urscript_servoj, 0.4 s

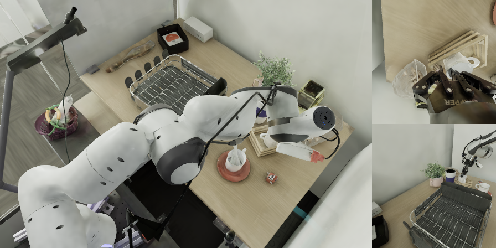R joints -14 60 -14 -63 39 129 -71, 776 -267 278, 30 19 -94, -45 89 3, 23. Camera 134 -315 1168, 38 37 -85, 70 -72 0
servoj([-0.2450, 1.0507, -0.2504, -1.0968, 0.6789, 2.2554, -1.2425])
rq_move(188)

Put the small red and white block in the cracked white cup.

servoj([-0.2404, 1.0290, -0.2586, -1.1055, 0.6726, 2.2415, -1.2357])
rq_move(189)
